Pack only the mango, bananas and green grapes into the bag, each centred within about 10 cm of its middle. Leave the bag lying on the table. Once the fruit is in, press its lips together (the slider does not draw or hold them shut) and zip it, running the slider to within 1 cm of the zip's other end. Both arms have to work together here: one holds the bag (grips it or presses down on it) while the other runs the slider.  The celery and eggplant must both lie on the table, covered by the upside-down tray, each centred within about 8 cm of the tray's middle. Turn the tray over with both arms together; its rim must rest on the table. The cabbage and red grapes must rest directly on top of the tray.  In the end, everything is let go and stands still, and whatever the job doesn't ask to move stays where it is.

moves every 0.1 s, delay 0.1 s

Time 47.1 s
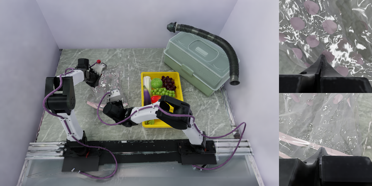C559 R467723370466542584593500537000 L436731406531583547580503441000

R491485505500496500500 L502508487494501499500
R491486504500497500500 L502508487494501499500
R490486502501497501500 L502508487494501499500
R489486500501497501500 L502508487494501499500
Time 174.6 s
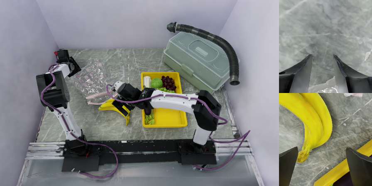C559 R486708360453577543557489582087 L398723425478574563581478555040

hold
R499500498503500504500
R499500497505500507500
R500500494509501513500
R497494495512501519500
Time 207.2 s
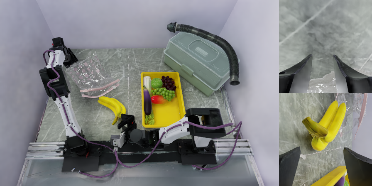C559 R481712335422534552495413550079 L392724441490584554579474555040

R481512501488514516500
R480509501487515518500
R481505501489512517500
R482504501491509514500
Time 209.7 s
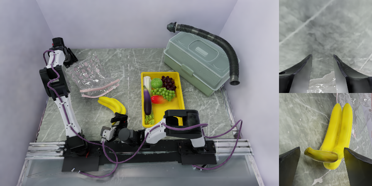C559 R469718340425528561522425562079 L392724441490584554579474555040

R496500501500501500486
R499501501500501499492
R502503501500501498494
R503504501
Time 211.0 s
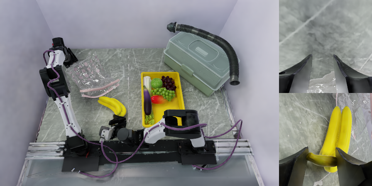C559 R467718340425527561523425562050 L392724441490584554579474555040

R502502500
R501502500
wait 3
R501497500500499495490
R501493500500498491490
R501486500500496484490
R501479500499495480490
R501474501499493477490
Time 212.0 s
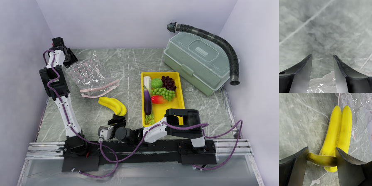C559 R467717341428536560513423563050 L392724441490584554579474555040

R500470501500492477490
R500470501501489477490
R502471501501488477490
R503472501501486477490
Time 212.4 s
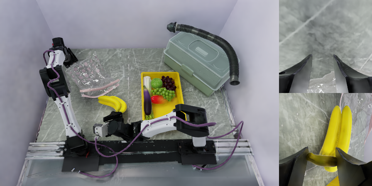C559 R467712342435552555491423563050 L392724441490584554579474555040

R502470502501486478490
R502468501502486479490
R501467501502486480490
R502471500502487483490
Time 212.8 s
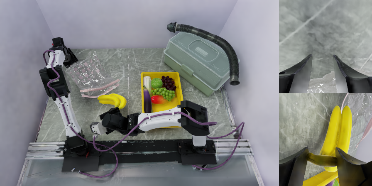C559 R467706344442565549468427560050 L392724441490584554579474555040

R502477500501489486490
R503487499501492490490
R502492497501494494490
R499494497501496497490
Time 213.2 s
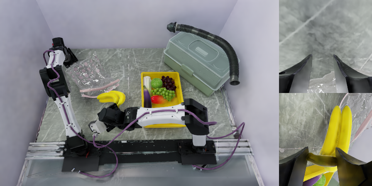C559 R468702345447572545455431557050 L392724441490584554579474555040

R496493497501497500490
R494491497501497501490
R493490498501498502490
R493490498501498503490
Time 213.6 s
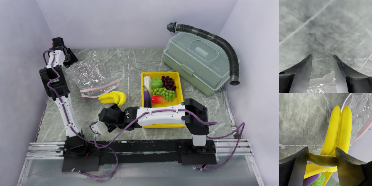C559 R469702345449573545453432557050 L392724441490584554579474555040

R495492498
R497496499
R498497499
R498497500
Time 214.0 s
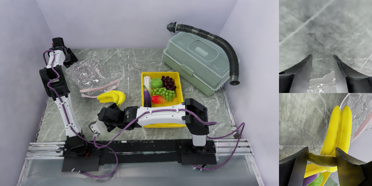C559 R468701345448573545453432556050 L392724441490584554579474555040

R498497500
R498497500
R499497500
R499498500
hold
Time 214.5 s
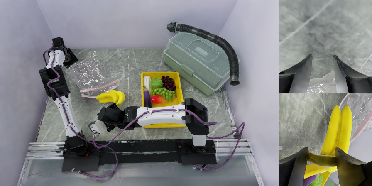C559 R467701345447572545454431556050 L392724441490584554579474555040

hold
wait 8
R501502501501499500490
R500504503503498500490
R499506505504497500490
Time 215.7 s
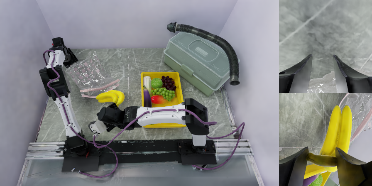C559 R467700345446571545454430555050 L392724441490584554579474555040

R500509506505497500490
R500509508505497500490
R500508508505497500490
R499507509506498501490
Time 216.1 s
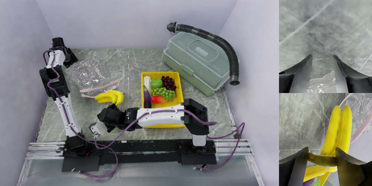C559 R466703345444569545452428551050 L392724441490584554579474555040

R499507510506498501490
R500508511506498501490
R500508513506498500490
R500508513506499500490
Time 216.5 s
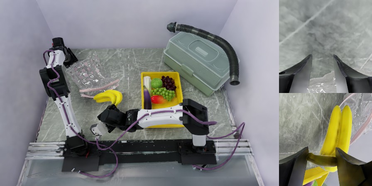C559 R465705346441567546452426546050 L392724441489583554579474555040

R500508513506499500490
R499509514505500499490 L500500498
R499511514504500498490 L500501498
R499512513503500497490 L500501498
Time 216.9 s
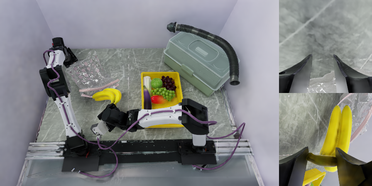C559 R464704348439564547452423543050 L392724441489583555580474555040

R499514511503500496490 L501501498
R498517511502500496490 L501501498
R497519511502500495490
R495520512502500495490
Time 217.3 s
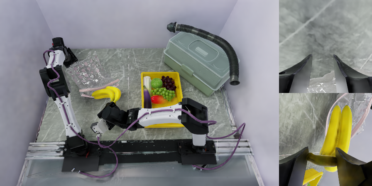C559 R464704350439563548452422540050 L392724441489583554579474555040

R496518511501500495490
R494515511501500496490
R492512511501499497490
R491512512501499497490
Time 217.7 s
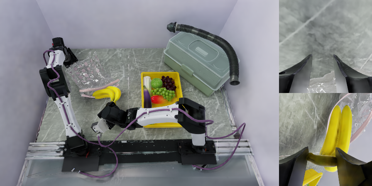C559 R463706352440564548449423539050 L392724441489583554579474555040

R492512510501499497490
R491512510
R490511510
R489511511499500498490
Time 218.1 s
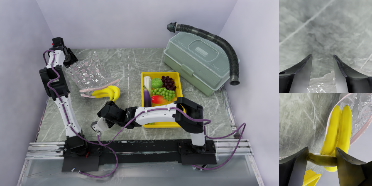C559 R462708354441564549448424538050 L392724441490583554579474555040

R489511512
R489512512499500497490
R491513511499500496490
R492514510499500495490
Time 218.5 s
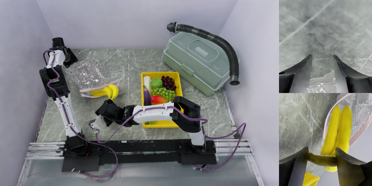C559 R459707357440564548449423539050 L392724441490583554579474555040

R494516510498500495490
R495516511498500495490
R496515509498500495490
R498515507499500495490
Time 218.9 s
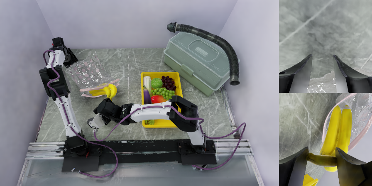C559 R457708359441565548448424539050 L392724441490584554579474555040

R499514504499500495490
R499514503499500496490
R499514503499500496490
R499513503499500496490
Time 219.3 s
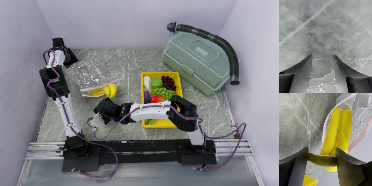C559 R457709359441565547448424540050 L392724441490584554579474555040

R500512503499500496490
R501508503
R502503502
R502501501
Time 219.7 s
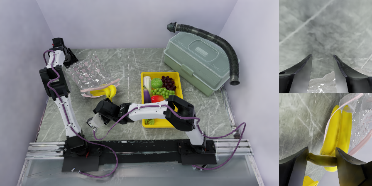C559 R456711359443567547446426540050 L392724441490584554579474555040

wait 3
R499502502
R497503504
R495503505
R494505506
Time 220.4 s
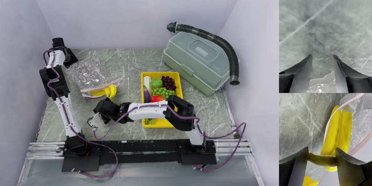C559 R456712360443568547445426540050 L392724441490584554579474555040

R494505506
R494505506
R493505506
R493505506
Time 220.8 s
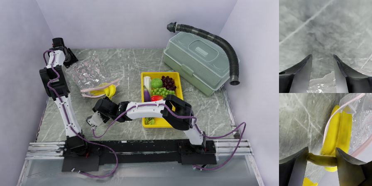C559 R455713362444568547445427540050 L392724441490584554579474555040

R493505505
R493505505500500501490
R493505505500500502490
R493506505
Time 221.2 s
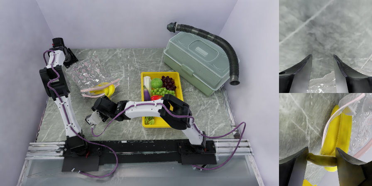C559 R453714364444568548445427540050 L392724441490584554579474555040

R493507506500500503490
R492508507500500503490
R492509506500500503490
R492509506500500504490
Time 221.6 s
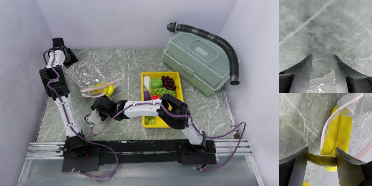C559 R452714366443567548447425540050 L392724441490584554579474555040

R492509507500500505490
R492509507500500506490
R492510507500500506490
R492510507500500507490
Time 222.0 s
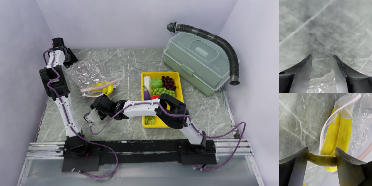C559 R450715368441564549450423540050 L392724441489584554579475555040

R492510505500500507490
R492510505499500508490
R492511505499500508490
R493510504499500508490
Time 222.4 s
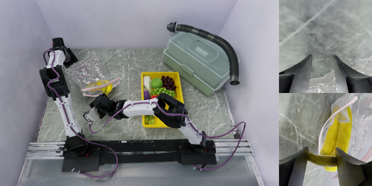C559 R448716370439561550454421540050 L392724441489584554579475555040

R493510504499500509490
R493510504498500510490
R494510504498501510490
R494509505497501511490
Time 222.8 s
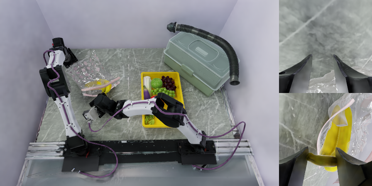C559 R446718372435557550459418540050 L392724441489584554579475555040

R494509505497501511490
R494509504497501511490
R494510504497501512490
R495510504496501513490
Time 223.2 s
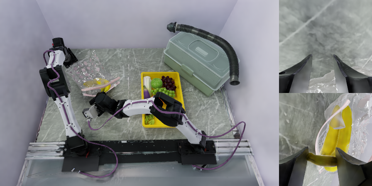C559 R444718374431553549465416542050 L392724441489584554579475555040

R496510502496501512490
R495509503496501512490
R495509503496501513490
R496509501497501511490
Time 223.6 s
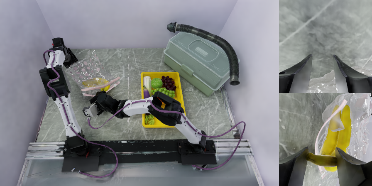C559 R442720376427547549474414544050 L392724441489584554579475555040

R498507499497501508490
R500506498497500506490
R501506497498500504490
R501505497498500504490
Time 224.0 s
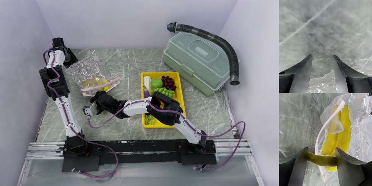C559 R441720377425545549477414545050 L392724441489584554579475555040

R501506497498500503490
R501505497498500503490
R501504498
R501504498
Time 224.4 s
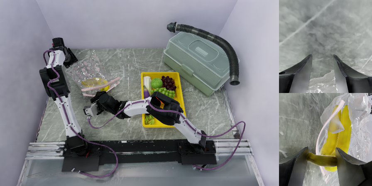C559 R442721377424543549481413546050 L392724441489584554579475555040

R501504498
R501504498
R501504498
R501504498
